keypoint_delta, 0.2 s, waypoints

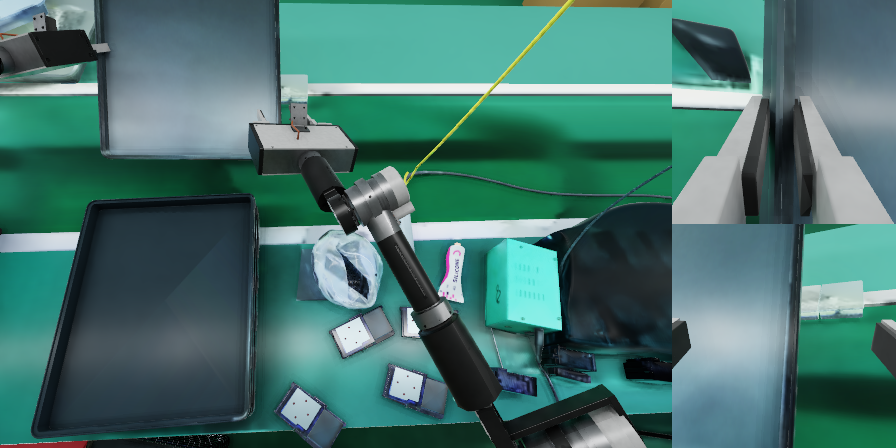R -78 494 439, -34 38 86, 93 29 24, 75. L -414 454 549, 29 52 80, 93 -33 -12, 9. Camera 741, 3 91 42, 100 -4 0

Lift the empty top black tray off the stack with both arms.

R503489495497503499506505500 L500500500491503501509497499
